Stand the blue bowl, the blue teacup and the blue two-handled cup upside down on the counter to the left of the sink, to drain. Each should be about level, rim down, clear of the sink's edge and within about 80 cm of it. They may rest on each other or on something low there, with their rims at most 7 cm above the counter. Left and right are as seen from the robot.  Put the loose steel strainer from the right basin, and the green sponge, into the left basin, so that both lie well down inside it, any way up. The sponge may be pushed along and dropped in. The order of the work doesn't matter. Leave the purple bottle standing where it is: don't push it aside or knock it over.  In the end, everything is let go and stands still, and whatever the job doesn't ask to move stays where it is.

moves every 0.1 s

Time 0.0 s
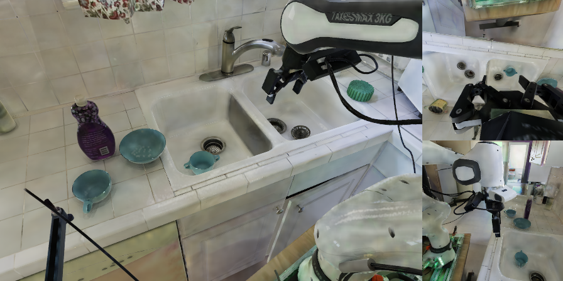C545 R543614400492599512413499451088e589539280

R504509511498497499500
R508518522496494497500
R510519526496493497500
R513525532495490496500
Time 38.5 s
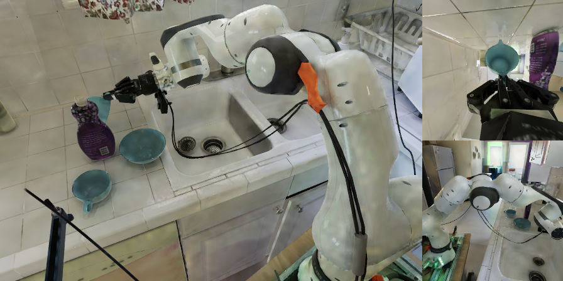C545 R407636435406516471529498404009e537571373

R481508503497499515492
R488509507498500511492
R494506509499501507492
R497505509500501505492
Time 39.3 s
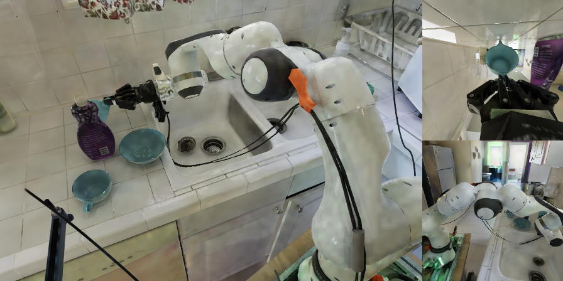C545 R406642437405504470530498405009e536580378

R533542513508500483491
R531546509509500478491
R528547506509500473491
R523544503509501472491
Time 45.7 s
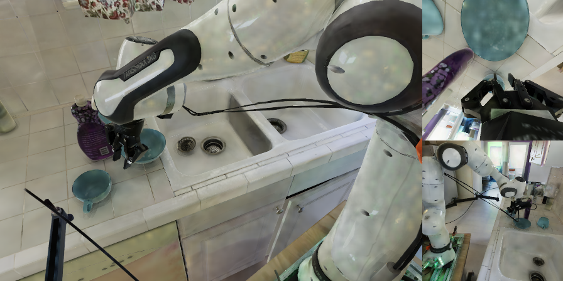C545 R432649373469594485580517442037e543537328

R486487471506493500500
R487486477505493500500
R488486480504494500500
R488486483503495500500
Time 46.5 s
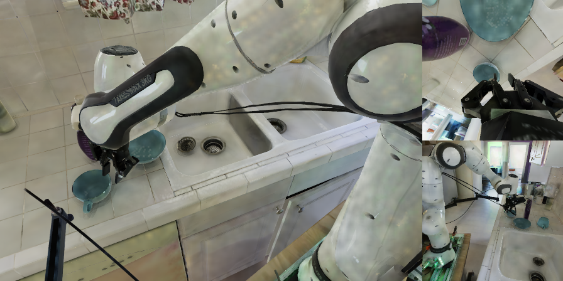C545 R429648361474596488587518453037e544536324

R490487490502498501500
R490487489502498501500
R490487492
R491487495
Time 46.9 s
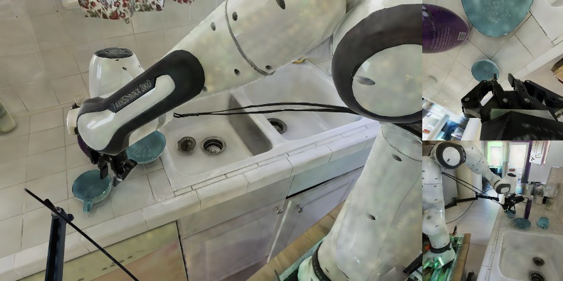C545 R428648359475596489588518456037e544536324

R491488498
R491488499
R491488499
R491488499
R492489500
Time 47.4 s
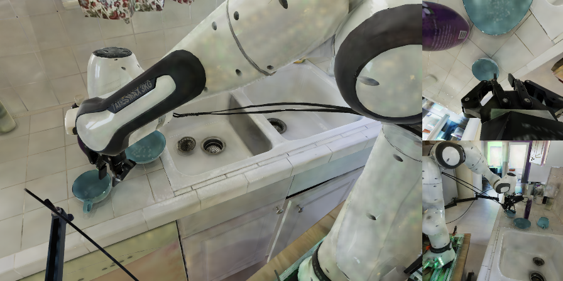C545 R428647358474596489588519456037e544536323

R493491501
R494495502
R496498503
R498501502
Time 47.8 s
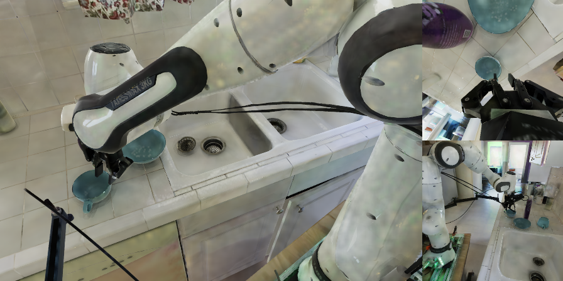C545 R426644358473596490587520455037e545535323

R499502501
R499503500
R499503499
R499503499
R499502499
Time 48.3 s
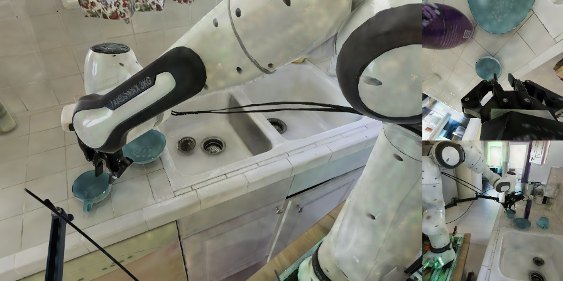C545 R426645358473596490587520455037e545535323

hold
hold
hold
hold
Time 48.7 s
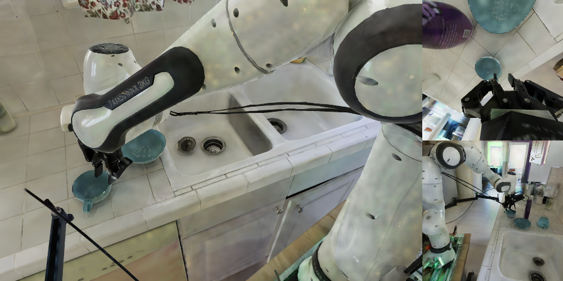C545 R426645358473596489587519455037e544536323

hold
R498514498
R495528495500500499500
R494528495
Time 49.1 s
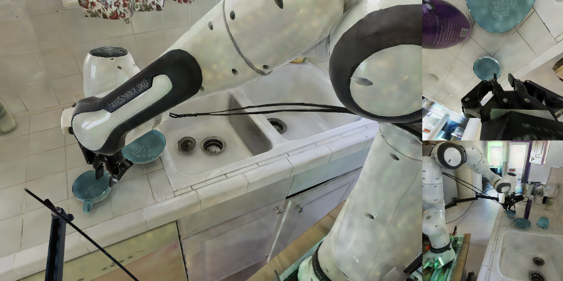C545 R426648358475596488588518456037e543536324

R491531496
R488530497
R489521498
R490517498
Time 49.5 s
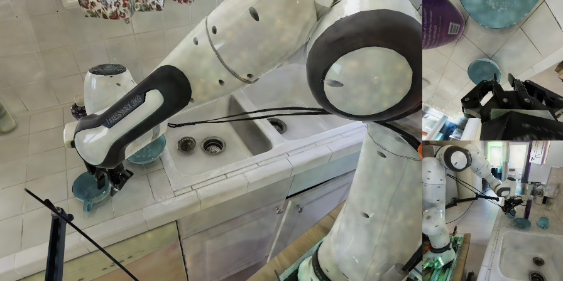C545 R425656357476596488588516456037e538539327

R490513499
R491508499
R492506499
R493504500
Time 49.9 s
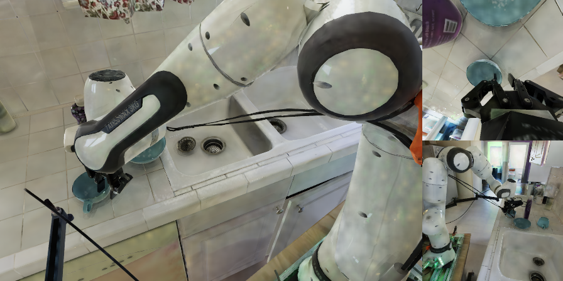C545 R424659356476596488588516456037e536540328

R494502500
R495501500
R495501500
R495501500
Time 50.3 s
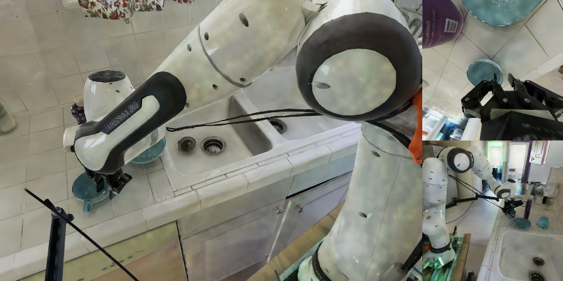C545 R423659356476596488588517456037e536540328

R497501499
R499501500501501501463
R501501500501500500463
R503501501500500500467
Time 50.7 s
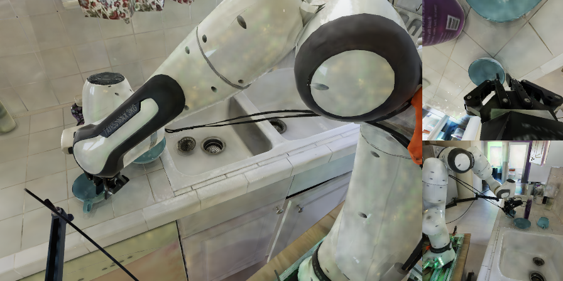C545 R422659356474596489588518455024e536540328

R503501502500500500476
R503501502500500500486
R503501500500500500495
R502500499
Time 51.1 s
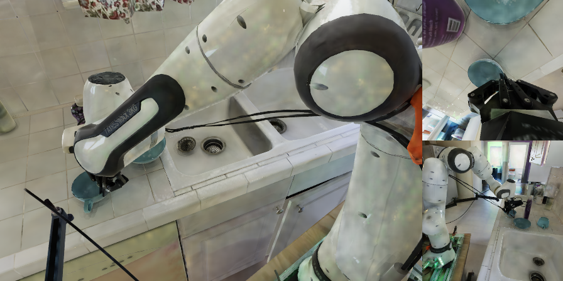C545 R422659357474596489587519455004e536540328

R502500499
R502500499
R502500499
R502500499
R502500499
R502494499
R502488499
R502482499
R502477499
R502479499
R503483498
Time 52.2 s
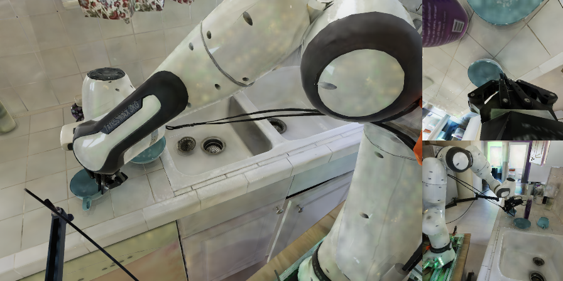C545 R422657357473596490587520455004e537539327

R503487498
R503491498
R502492498
R502492498
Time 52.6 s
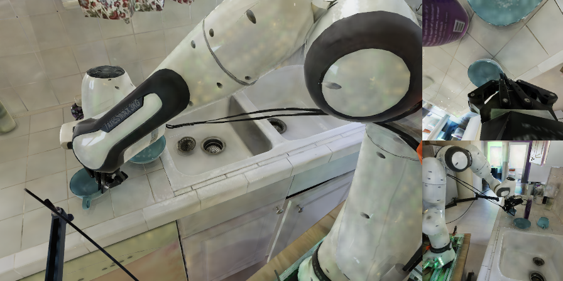C545 R422655356474596490588519456004e538539327

R501492499
R500493500
R498496500
R498499500
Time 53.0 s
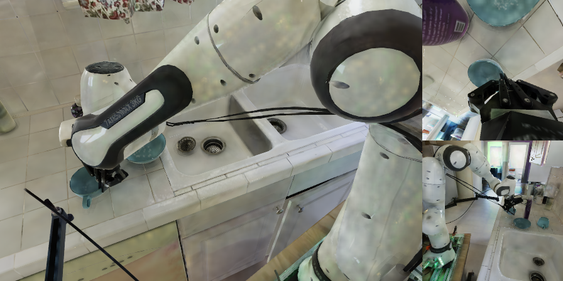C545 R423653356474596490588519456004e539538326

R497501500
R497501501
R497501501
R497501501
R497501501
R498502501
R498502501
R498502501
R498502501
hold
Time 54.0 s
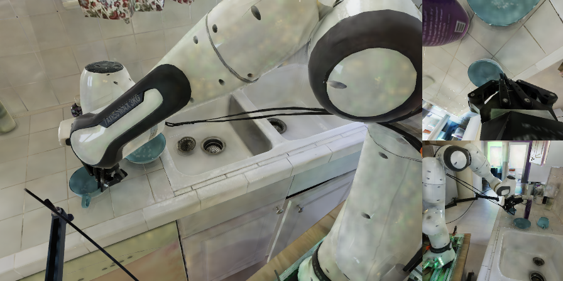C545 R423653356474596489587518455004e539538326

hold
hold
hold
hold
R504490500501493500496
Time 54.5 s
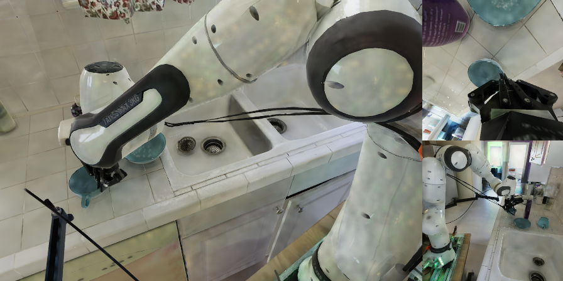C545 R422653357474596489588518455004e538538326

R508481500501486500496
R512478501501479500496
R515477501501476500496
R516482500501474501496
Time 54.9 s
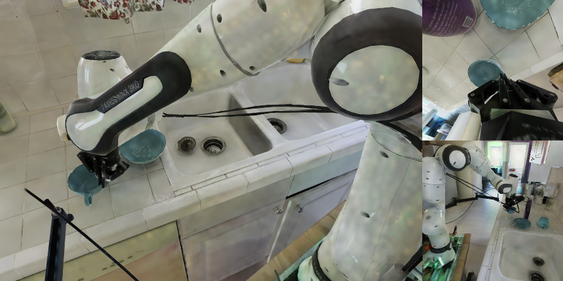C545 R424650357477596486593517469004e540538326

R517488499501473501496
R517494497501472501496
R517499497501472501496
R517503497500472501496
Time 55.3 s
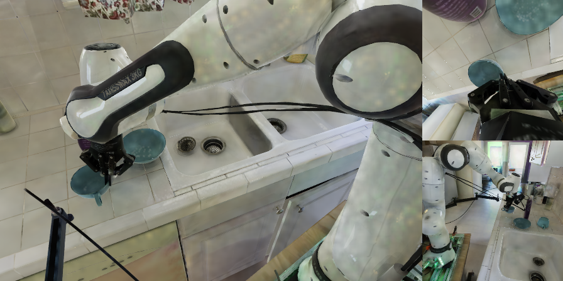C545 R429648357483596480598517498004e541537327

R516505497500473501496
R515509500499473501496
R512513502498473501496
R508517502498480501496
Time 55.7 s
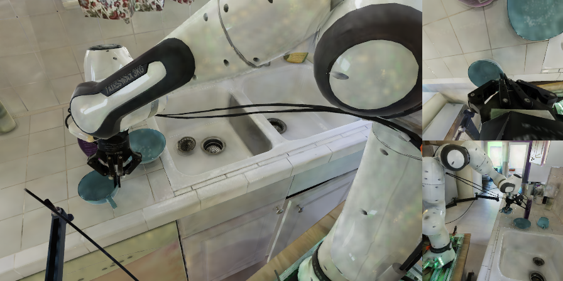C545 R434650357488596476596517523004e541538328

R503519502499487501496
R500518501499493501496
R498513500500496501496
R497511500500497502496
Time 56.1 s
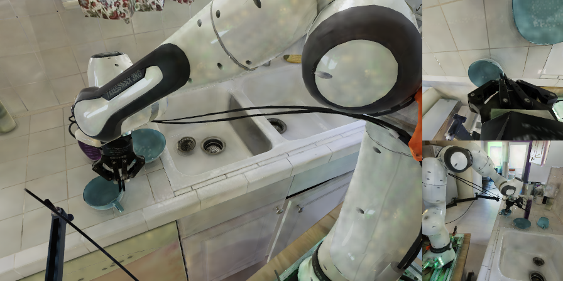C545 R435655357491596473594517529004e539539330

R496510501501498502496
R496510502501498502496
R496510502501498502496
R496510503501498503496
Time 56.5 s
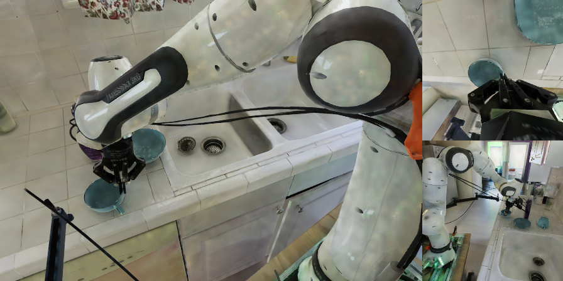C545 R435657357491596473594517529004e538540331

R496509503502499503496
R496507503502499503496
R497505502502499502496
R497504502501499502496
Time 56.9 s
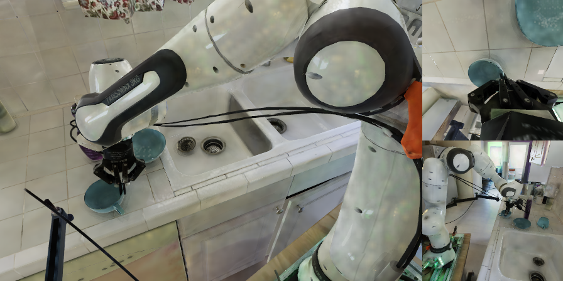C545 R435658357491596473594517529004e537540331

R498503502502499502496
R498503502502499502530
R498503502501499502530
R500503501501499501527
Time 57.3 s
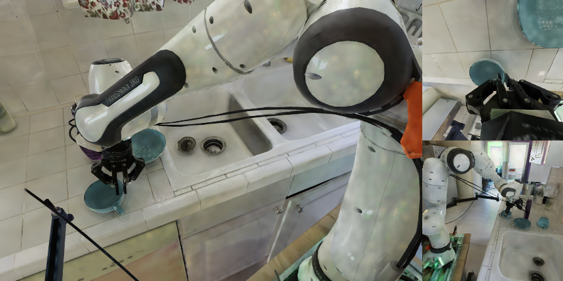C545 R433659357490596474594518530020e537540331

R502503501501499501519
R503503500500499500509
R503502499
R503501499
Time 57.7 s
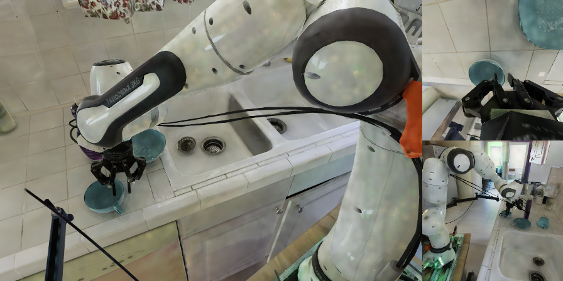C545 R434659357489596474593519531034e537540332

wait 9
R502488503
R503478506
R503465509
R503455510
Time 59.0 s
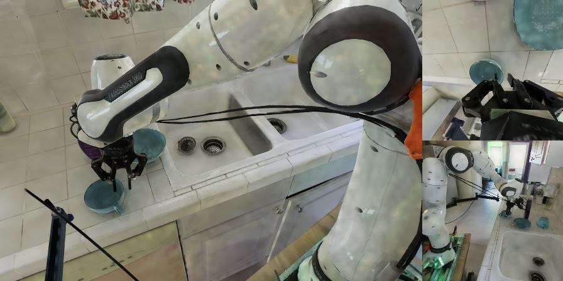C545 R434655359489596474593519530034e539539331

R499462510508498500500
R495473510516497500500
R496489504522495499500
R495499497526496500500
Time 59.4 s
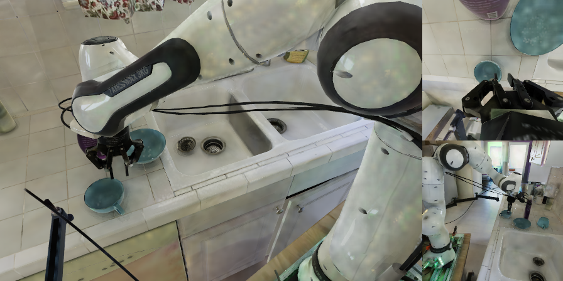C545 R433647363489599488592514538034e542537327

R499505490527496503500
R503506487527495505500
R509503484527494507500
R513499483526494508500
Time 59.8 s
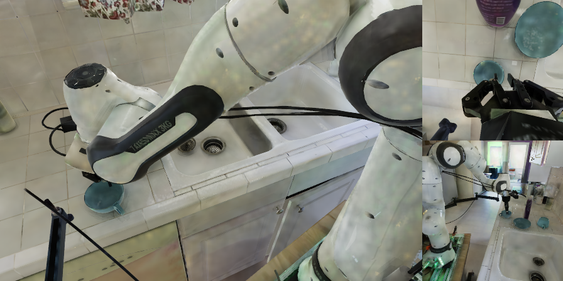C545 R432650360485598515588506548034e545535322

R516497478524492510500
R518495474523490511500
R519494470520487512500
R519494469517487511500
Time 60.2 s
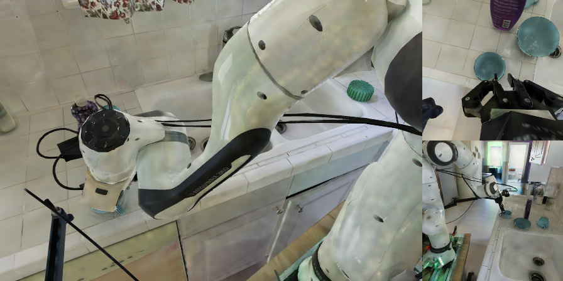C545 R436651353473590534580501560034e551533316

R517493474512490509500
R513493478508492508500
R508492481505494506500
R505493484504495506500
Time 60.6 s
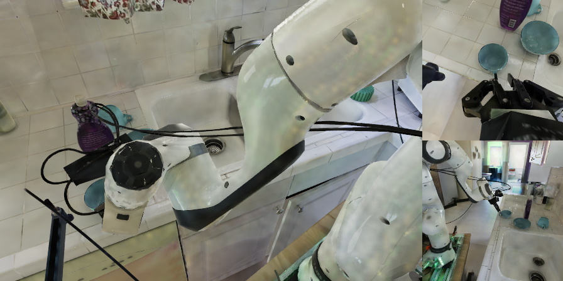C545 R439651346466586538573499568034e556532311

R503493485503496505500
R502494487502497505500
R501494489502497504500
R500494490502498504500
